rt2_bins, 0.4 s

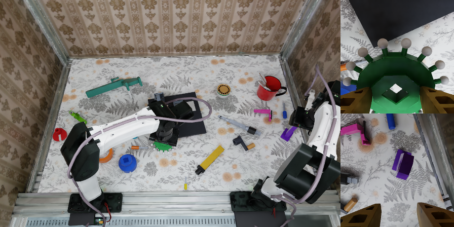R 245 -463 165, 25 -9 -96, -36 -93 0, 34. L 213 42 119, 16 5 -99, -23 -97 -8, 46. Camera -161 0 965, 50 2 -87, 0 -100 -2

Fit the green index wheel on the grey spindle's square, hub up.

0 128 128 128 128 128 128 160 163 111 150 116 108 163 255
